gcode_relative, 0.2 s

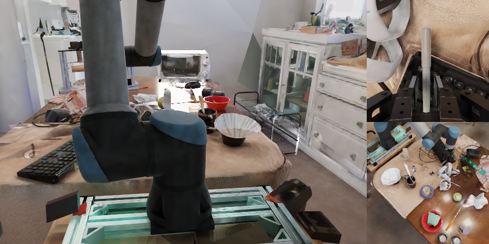R 571 194 58, -3 -7 -100, -100 -2 3, 21. Camera -559 56 440, 93 -11 -34, -12 -99 0

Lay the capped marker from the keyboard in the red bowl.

G91 G1 X-0.1 Y-0.4 Z-5.3 A0.0 B0.0 C0.0 S20.7
